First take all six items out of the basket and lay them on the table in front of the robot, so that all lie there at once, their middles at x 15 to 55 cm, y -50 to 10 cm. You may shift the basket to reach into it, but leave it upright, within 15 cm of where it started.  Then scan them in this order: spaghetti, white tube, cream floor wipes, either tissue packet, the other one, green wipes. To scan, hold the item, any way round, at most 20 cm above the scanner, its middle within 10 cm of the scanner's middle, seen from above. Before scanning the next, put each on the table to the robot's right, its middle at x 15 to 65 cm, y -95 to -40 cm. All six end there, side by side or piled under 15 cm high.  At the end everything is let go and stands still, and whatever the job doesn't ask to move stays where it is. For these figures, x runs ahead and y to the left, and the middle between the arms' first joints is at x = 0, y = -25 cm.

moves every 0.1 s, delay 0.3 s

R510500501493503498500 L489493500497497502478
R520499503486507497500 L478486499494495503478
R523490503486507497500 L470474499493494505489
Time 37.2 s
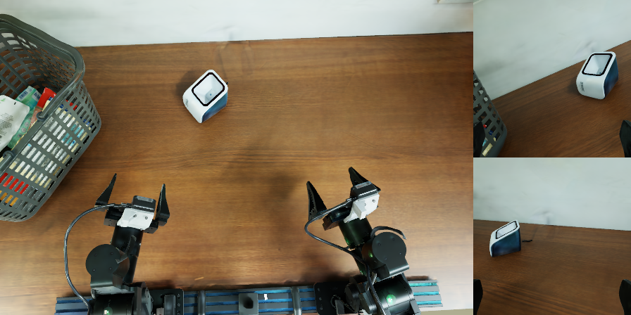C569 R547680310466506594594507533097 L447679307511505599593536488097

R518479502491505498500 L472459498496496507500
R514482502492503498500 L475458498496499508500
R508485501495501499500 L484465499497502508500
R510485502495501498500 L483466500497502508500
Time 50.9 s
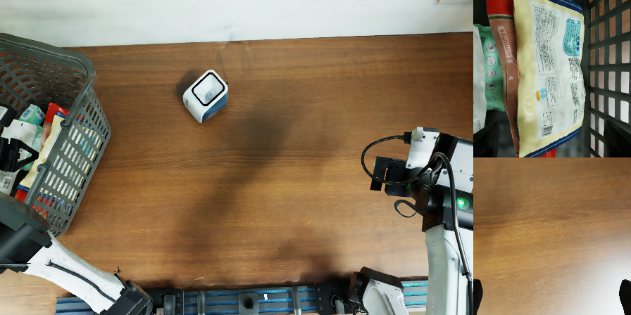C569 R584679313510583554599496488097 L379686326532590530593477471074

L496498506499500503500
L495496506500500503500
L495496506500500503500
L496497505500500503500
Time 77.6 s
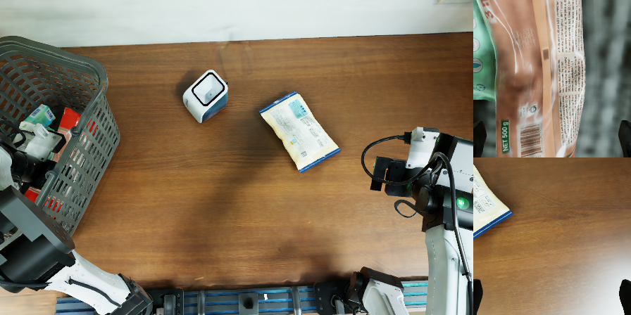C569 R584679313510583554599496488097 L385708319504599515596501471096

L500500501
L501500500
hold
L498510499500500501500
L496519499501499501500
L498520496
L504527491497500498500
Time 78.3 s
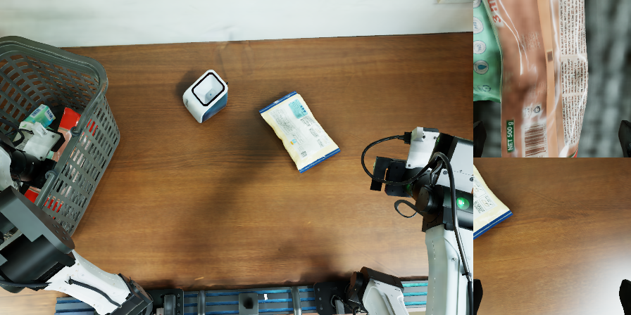C569 R584679313510583554599496488097 L385708319503599517596502471096

L505529493497500498500
L505530494496500497500
L507531492495500496500
L507531492495500496500
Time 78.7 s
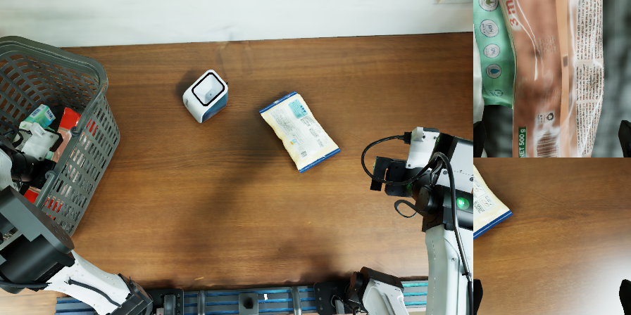C569 R584679313510583554599496488097 L382710321499598521596507471096

L508531491495500496500
L508530492495500496500
L508530492495500496500
L509531493495500496500
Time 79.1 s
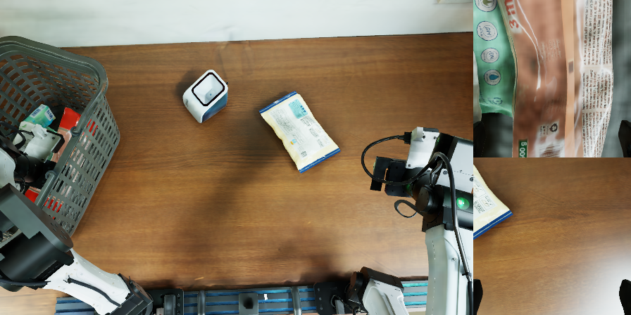C569 R584679313510583554599496488097 L382713322499598521596508472096

L509528492494500496500
L510525491494500496500
L509522491495500496500
L509521492495500496500
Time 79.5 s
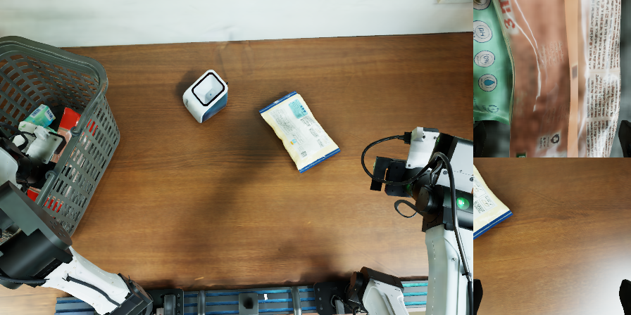C569 R584679313510583554599496488097 L382716322499598521596507472096

L509521492495500496500
L509521492495500496500
L508517493496500497500
L506511495497500498500
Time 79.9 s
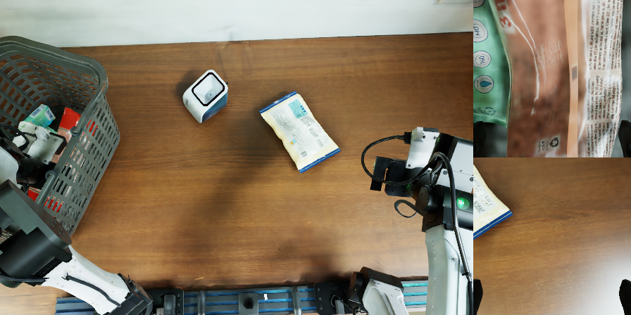C569 R584679313510583554599496488097 L382718321500598520596506471096

L503506497
L501503498
L500502499
hold
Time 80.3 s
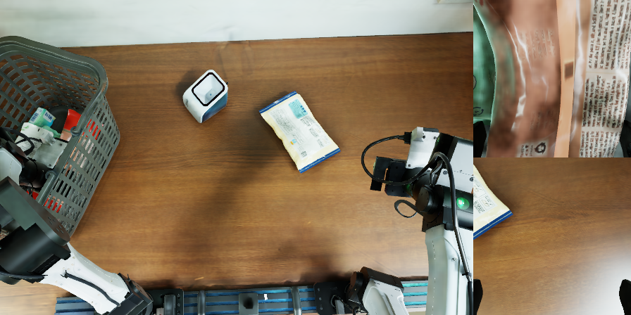C569 R584679313510583554599496488097 L384721320502598518596503471096

hold
hold
hold
L500500500500500500460
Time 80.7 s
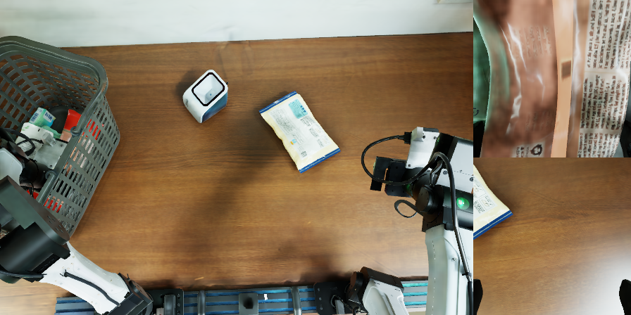C569 R584679313510583554599496488097 L384721319503598517596503471096

L500500500500500500460
L500500500500500500460
L500500500500500500460
L500499500500500500460
L500491500
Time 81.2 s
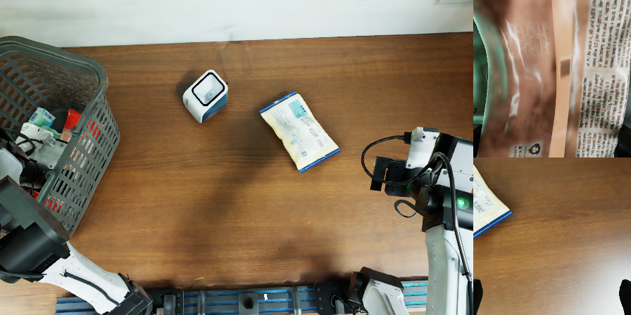C569 R584679313510583554599496488097 L384721319502599517596503471083

L500482499
L499466500502499501490
L497452502504498501490
L491428509510497504490
L486431516513498508490
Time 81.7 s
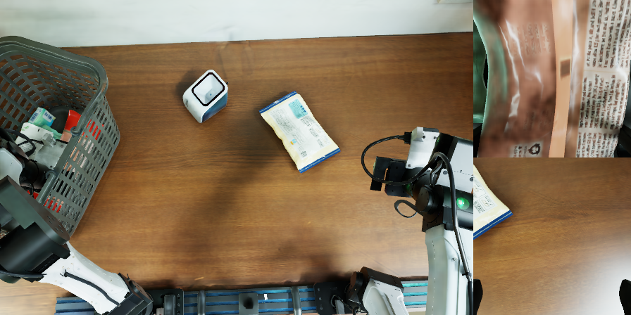C569 R584679313510583554599496488097 L386721316507599512596497472083

L484417518517497509490
L488411513516497508490
L490427512514497507490
L490420514516498509490
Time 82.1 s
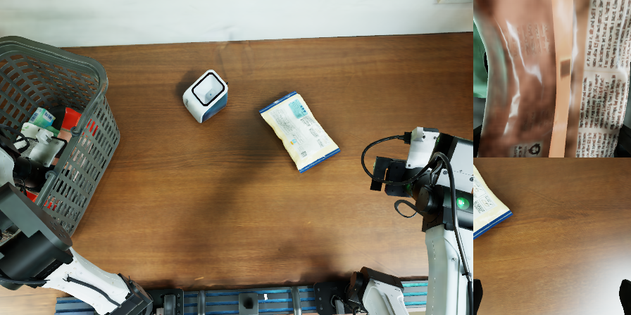C569 R584679313510583554599496488097 L386707316506599513596498474083

L495427511513499506490
L497429510512499505490
L496442511512499506490
L497455509512499505490
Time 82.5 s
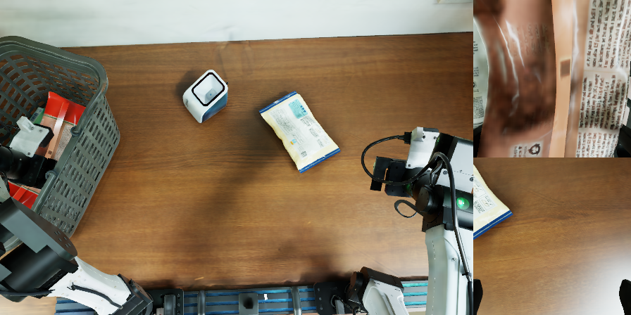C569 R584679313510583554599496488097 L385692317503598517597501475083

L499465506510500504490
L499467505509500504490
L499467506510500504490
L499467506510500504490
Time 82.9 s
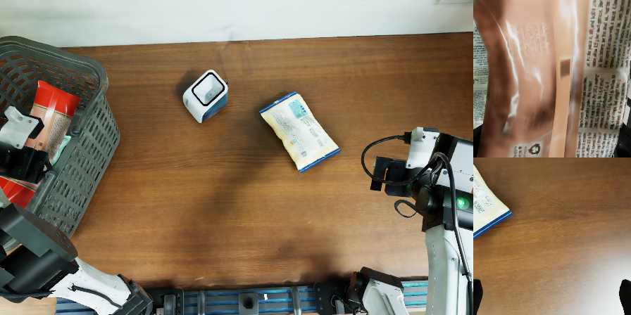C569 R584679313510583554599496488097 L384688318502598519597503476083

L499470505509500504490
L499480503506500503490
L499492501
hold
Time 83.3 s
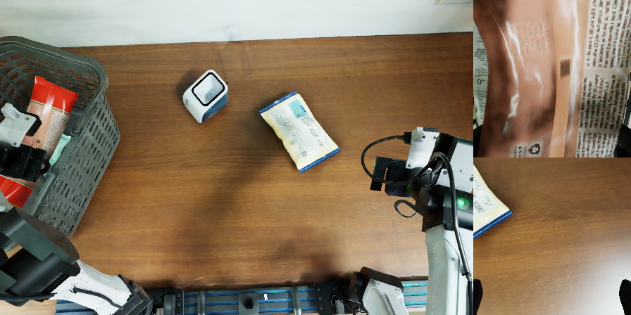C569 R584679313510583554599496488097 L384681319499597525597507476083

L499503500
L499503500
L499503500
L500503500
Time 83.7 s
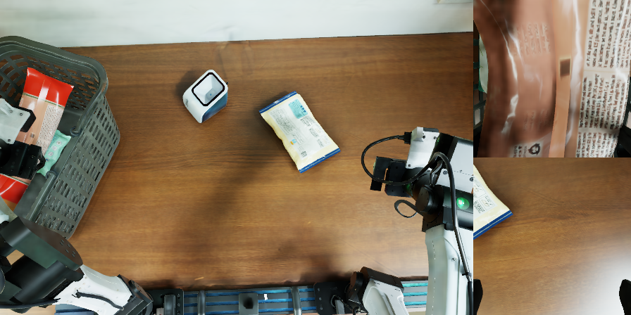C569 R584679313510583554599496488097 L384679320498596528597509476083

L500503500
L500503500
L500503500
L500503500
L500503500
L500490501500501502490
L501478502500502504490
L505457503502503509490
L507443505503503514490
L517435503503504516490
L524430501505503519490
L535433495507501519490
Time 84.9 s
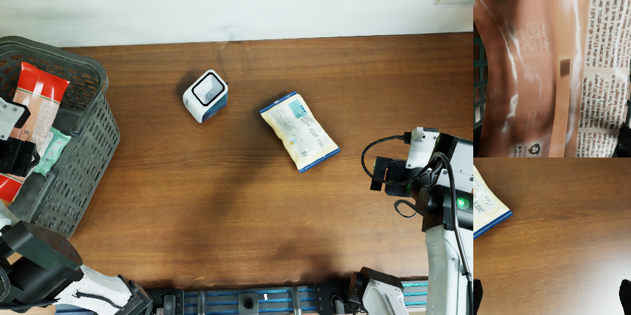C569 R584679313510583554599496488097 L385667320493596528595515474083

L543438491507498519490
L545456488506496514490
L541473488505493511490
L534487487503491508490
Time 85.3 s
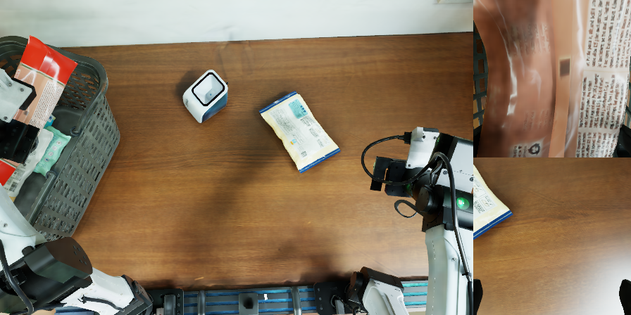C569 R584679313510583554599496488097 L397650320481592533591529469083

L534502486500490504490
L533511486499489502490
L533514487499489501490
L532515487499489500490
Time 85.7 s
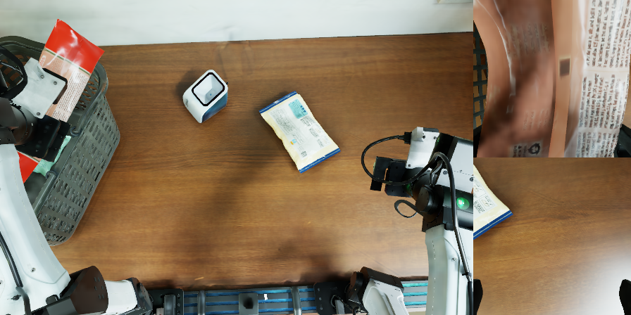C569 R584679313510583554599496488097 L414643319474588539588538472083

L531516487500489499490
L530518487499489499490
L530520488499489499490
L529521489500488499490
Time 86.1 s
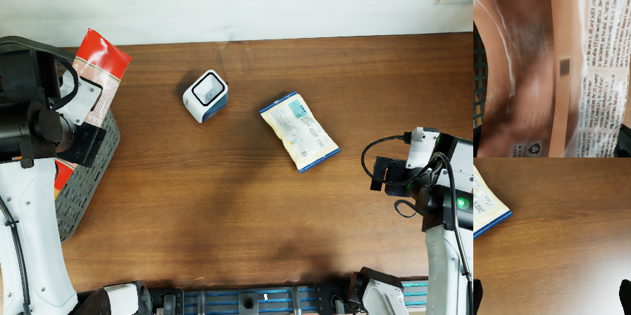C569 R584679313510583554599496488097 L428648317476590536591534475083

L528522489500488499490
L527522491501489499490
L527522492501489498490
L526522493501489498490
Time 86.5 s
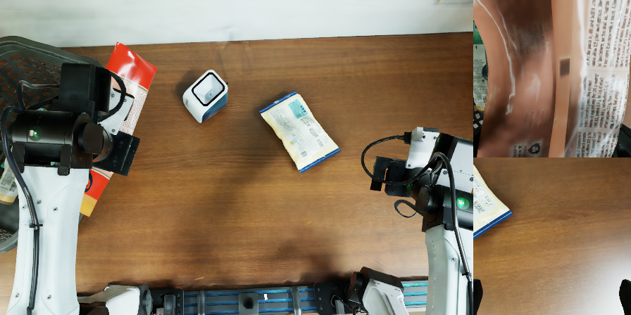C569 R584679313510583554599496488097 L439654314479592533593529478083

L527523493501490498490
L528524494502490498490
L527524494501490498490
L526525494501490498490
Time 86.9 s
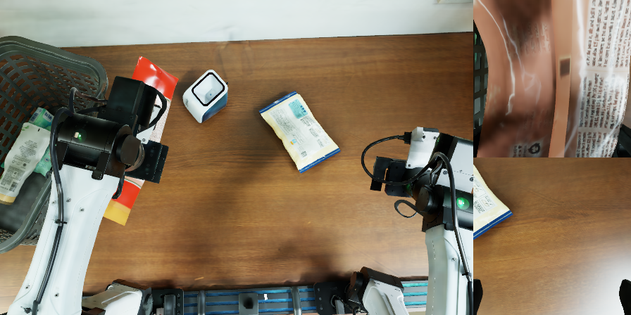C569 R584679313510583554599496488097 L452662312483594530596522484083

L528528495500491498490
L528530495499492498490
L529533495498492497490
L529535495498492497490
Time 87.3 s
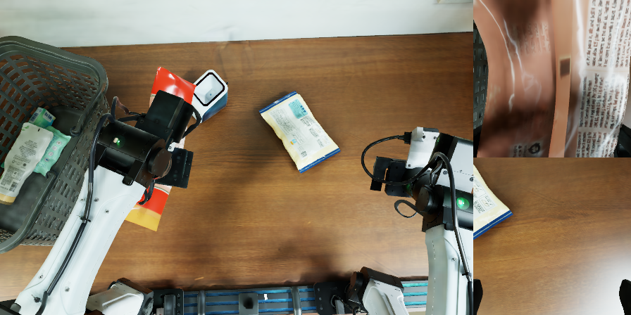C569 R584679313510583554599496488097 L463669311487595530598517489083

L528534494497492498490
L528535494497493498490
L528536495497493498490
L527536494497494498490
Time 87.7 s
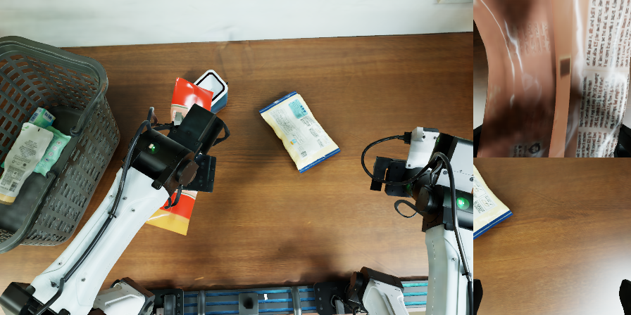C569 R584679313510583554599496488097 L474677310493596528599509494083

L526537494497494499490
L526538494497494499490
L525538494497494499490
L523540494497494499490
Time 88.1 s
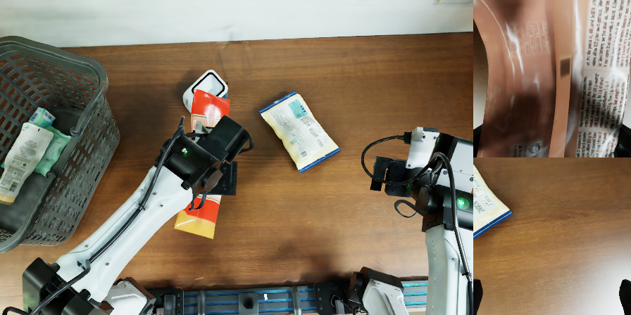C569 R584679313510583554599496488097 L485686310498597526600502498083

L523541495497494499490
L521541495497495500490
L519543496496496500490
L517545497497496501490
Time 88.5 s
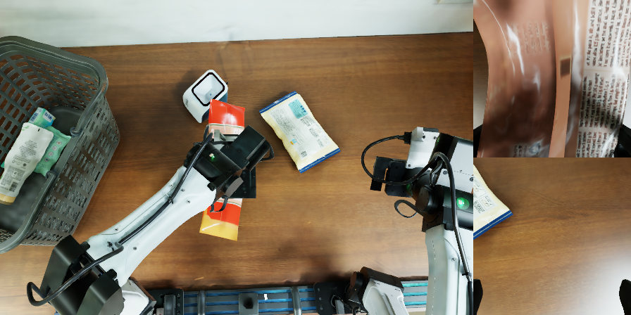C569 R584679313510583554599496488097 L495695310503597524600496502083

L516545498497496501490
L510546498497497502490
L505543499497498502490
L500538499497498503490
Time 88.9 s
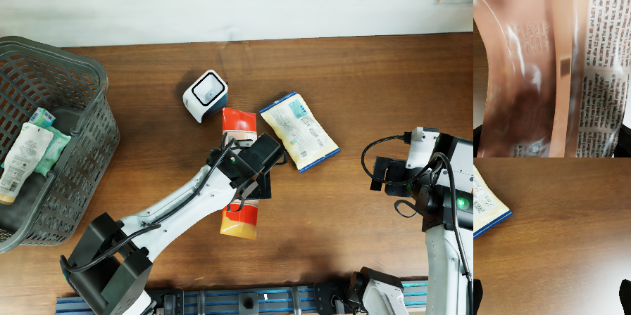C569 R584679313510583554599496488097 L504708312508597522599490506083

L498533499498499504490
L495526498499499504490
L493524496499499505490
L491522495499499505490
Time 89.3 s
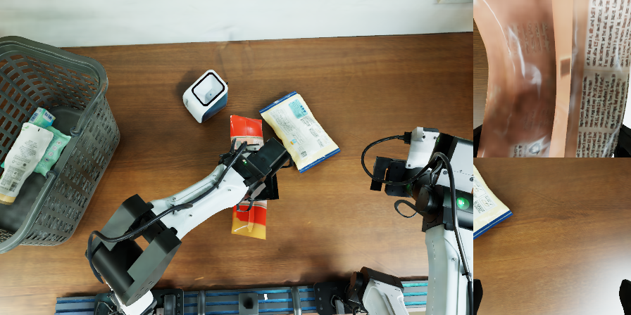C569 R584679313510583554599496488097 L508717314510597520599488507083

L491523494499499505490
L490522494499500505490
L490521494500500505490
L490521494500500505490
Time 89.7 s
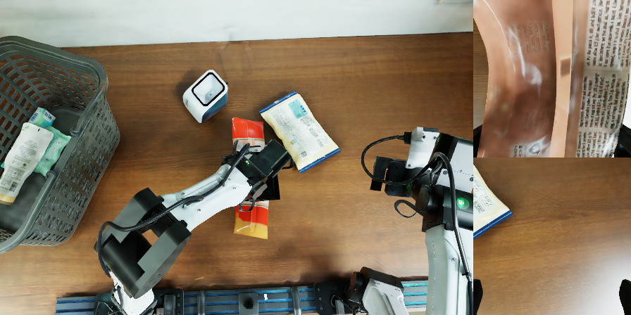C569 R584679313510583554599496488097 L509721314510598519599488507083

L489520494500500506490
L489519494499500506490
L489516494500500506490
L490513495500500505490
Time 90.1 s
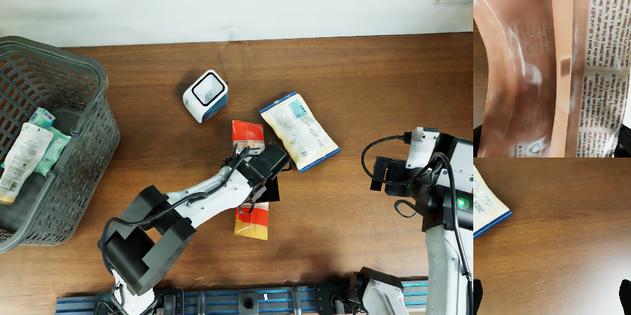C569 R584679313510583554599496488097 L509724314511597519599488507083

L490511495500500505490
L490511495500500505490
L490511495500500505490
L491509497501499505490
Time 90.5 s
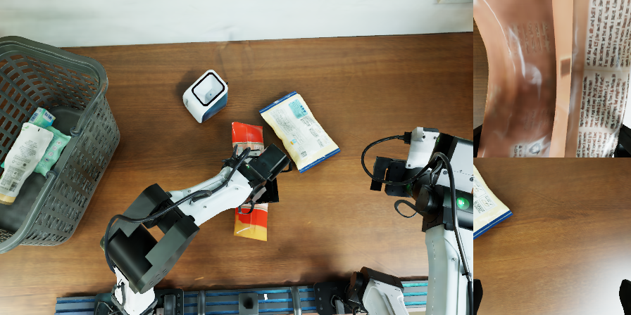C569 R584679313510583554599496488097 L508725314510598519599488507083

L493506499501499504514
L496502501502500503514
L499500501501500501513
hold
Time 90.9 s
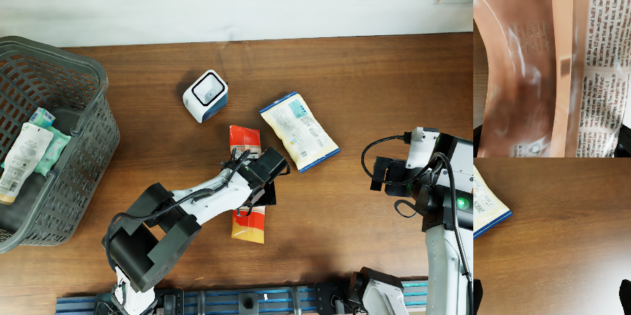C569 R584679313510583554599496488097 L506727312507598518599491508083

L500501497
L500501497
L500501497
L500501498
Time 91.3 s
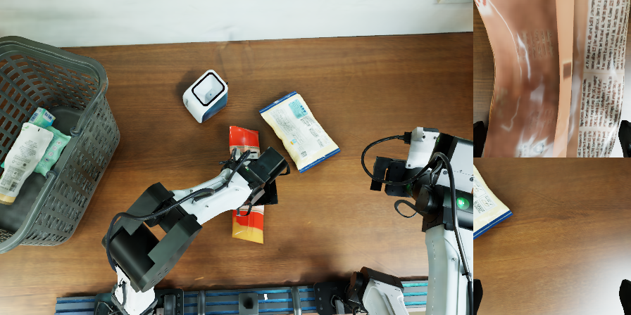C569 R584679313510583554599496488097 L506727313506598520599492508096

L501501498
L501501498
L501501498
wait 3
L501495499
L501489499
L503478500
L506468503
L509450508504500497500
L510436513506499495500
L503423515508500494500
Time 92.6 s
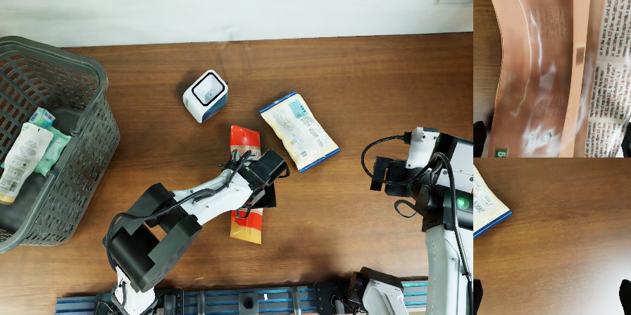C569 R584679313510583554599496488097 L504727310502599515600497508096

L495417515509500495500
L481418514509501497500
L471421517510502498500
L459427518511502499478
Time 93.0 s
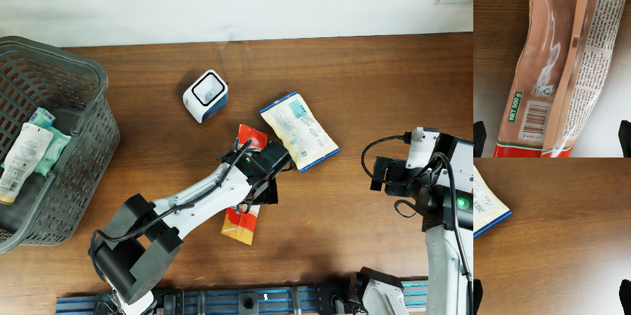C569 R584679313510583554599496488097 L503709309501599514600498507096

L453431517512503501478
L447435516512504502488
L444439515512505503500
L440443514512506504500
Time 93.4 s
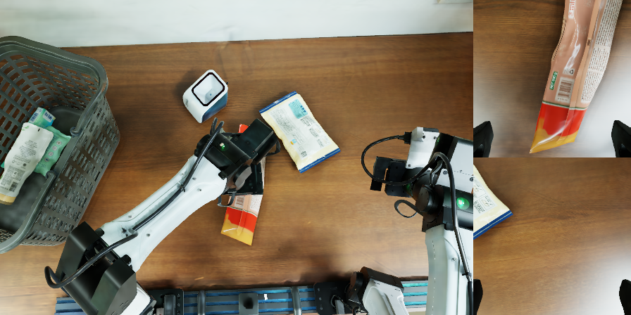C569 R584679313510583554599496488097 L491689310501598518600498507075

L438445512512507505500
L445451510511507505500
L452457509510507505500
L457463507509507505500
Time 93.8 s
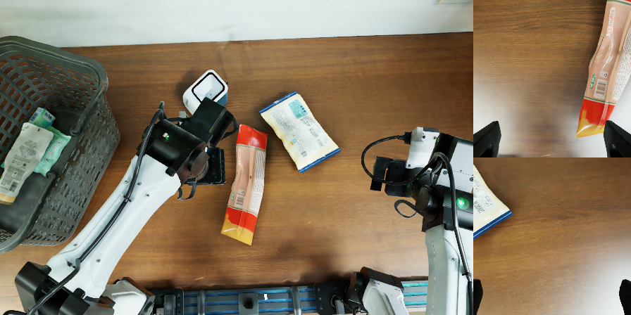C569 R584679313510583554599496488097 L470673312498597524600501505074

L456466506508507505500
L456465504508507504500
L458465503508507504500
L459466502508507503500
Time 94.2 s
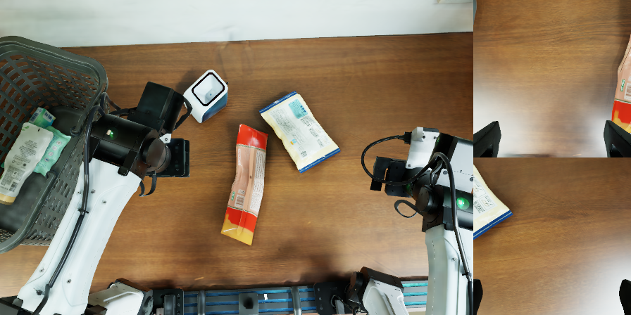C569 R584679313510583554599496488097 L457666314495596528600505502074

L460467501508507503500
L460468501508508504500
L460469500507508504500
L460470500507508504500
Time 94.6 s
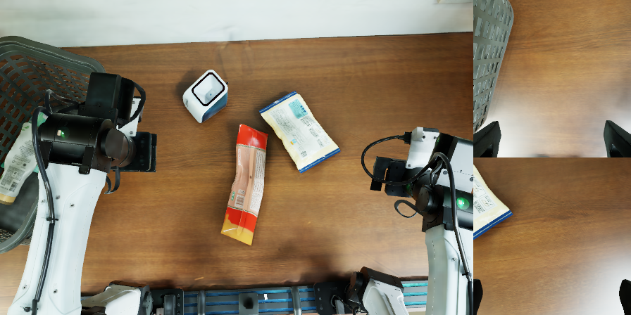C569 R584679313510583554599496488097 L441658315492595531600509500074

L460472500507508504500
L460476501505509504500
L459480502504509504500
L460481503504509505500
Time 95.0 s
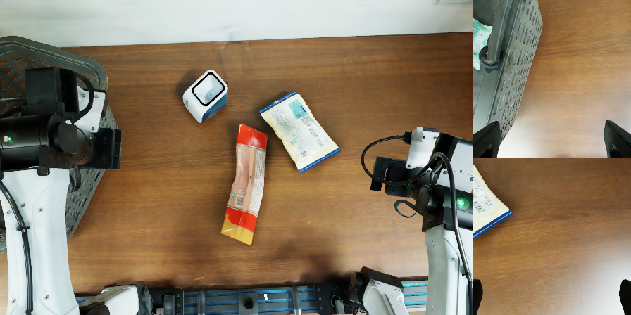C569 R584679313510583554599496488097 L429652314490593536599512499074

L460483502504509505500
L459485501504510505500
L458487500503509505500
L459493500502510505500
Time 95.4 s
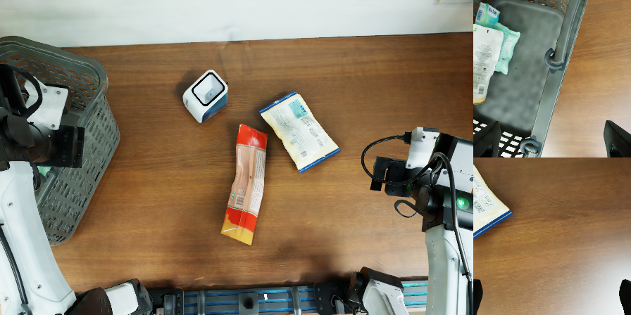C569 R584679313510583554599496488097 L414649315488592538599515495074

L460498499502510506500
L459501499502510506500
L461507499503509507500
L464514499502509507500
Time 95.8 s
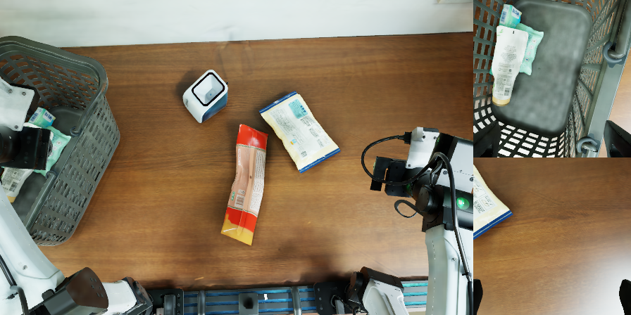C569 R584679313510583554599496488097 L400650314487592537598518490074

L468522496500509506500
L471528494499508505500
L473531494498508505500
L475533493498507504500
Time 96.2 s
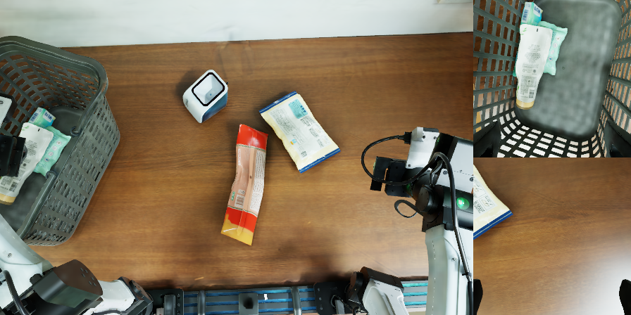C569 R584679313510583554599496488097 L387654313482590540596525485074

L477533494498507505500
L478535493498507504500
L479536493498506504500
L479537494498505504500
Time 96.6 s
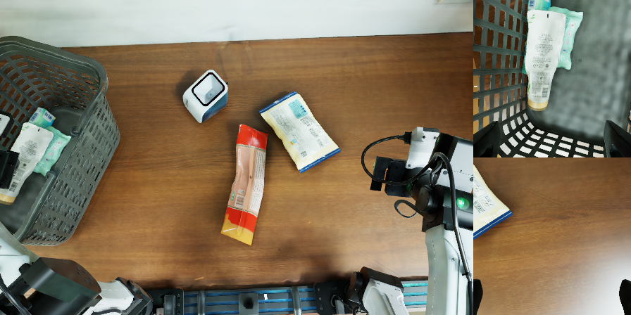C569 R584679313510583554599496488097 L379666312480590539593530479074

L480539495498505503500
L481540495497505503500
L481540496498504503500
L484537498498504502500
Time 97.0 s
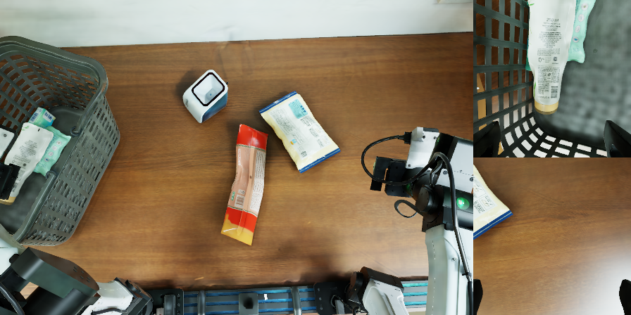C569 R584679313510583554599496488097 L371680311477589539590535474074

L486533498498503501500
L488527498498502501500
L490517497
L491513498
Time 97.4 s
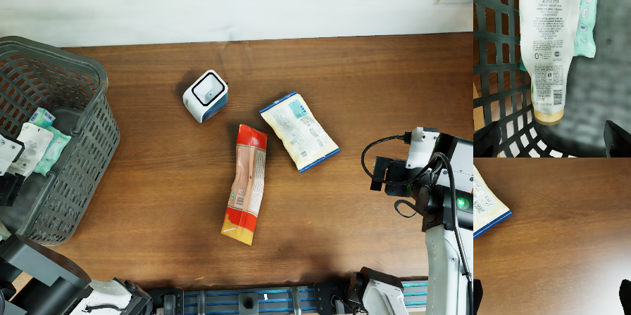C569 R584679313510583554599496488097 L367691312476589539588537470074

L491511499
L492513499
L493513499
L493511499
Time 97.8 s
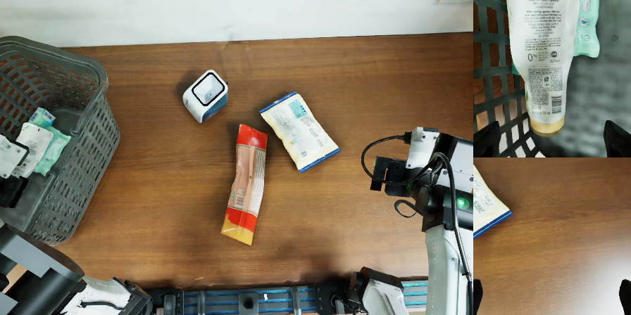C569 R584679313510583554599496488097 L366696313476589539588537469074

L493509500
L494509500
L494509500
L495507499
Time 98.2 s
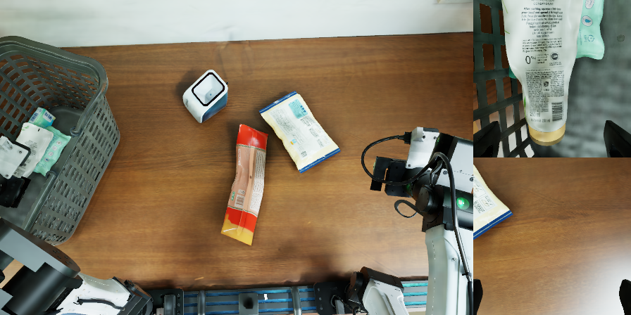C569 R584679313510583554599496488097 L365699314476589538588537469074

L496505498
L496503497
L496502497
L496502498
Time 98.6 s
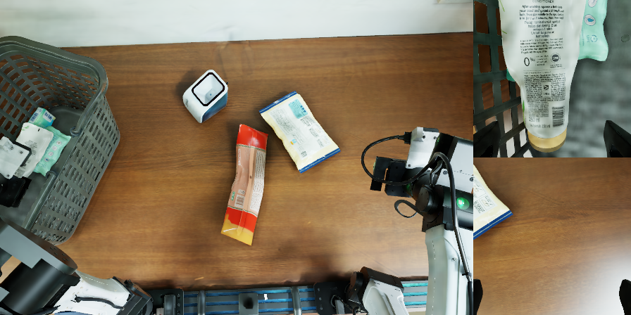C569 R584679313510583554599496488097 L364701314476589538588537469074

L496502498
L497502498
L497501498
L498500498
L498500498
L498500498
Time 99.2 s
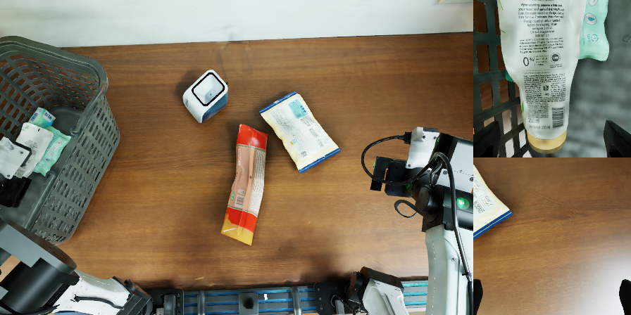C569 R584679313510583554599496488097 L364702314476589538588537469074

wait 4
L493512505500502501500
L487525509499503501500
L488531509498503499500
L491528508499503499500
